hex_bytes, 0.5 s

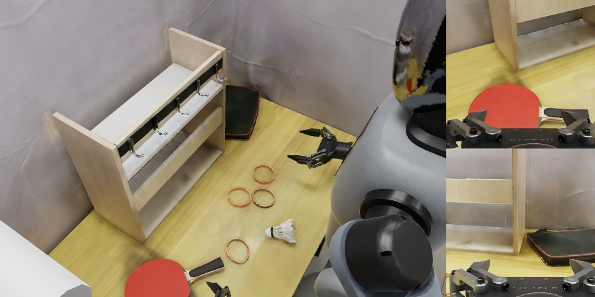R 205 880 784, -86 27 43, 44 -1 90, 103. L -79 875 340, -44 60 67, 85 5 52, 98. Camera 1006, 0 75 66, 100 0 0

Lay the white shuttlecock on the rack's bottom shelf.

800800800800800800000871A428434CC7D9B202E4
